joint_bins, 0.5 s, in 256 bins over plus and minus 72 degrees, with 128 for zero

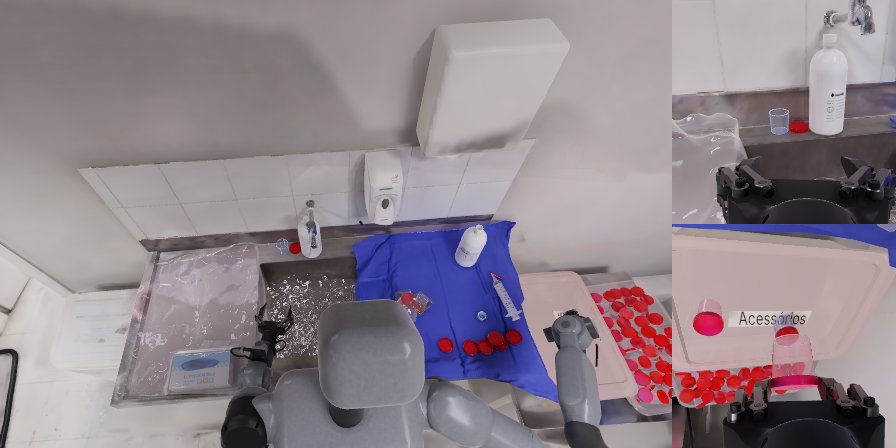R joints 53 -33 -89 95 -57 14 -54, 261 -822 449, 29 -59 -75, 96 21 21, 52. L joints 99 -74 -34 -130 -11 18 3, 407 210 453, 94 -16 -29, -17 -99 0, 89. Camera -118 7 1710, 56 -2 -83, -7 -100 -2

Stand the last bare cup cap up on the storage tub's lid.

127 128 97 95 98 102 178 140 128 128 128 128 128 128 128 255
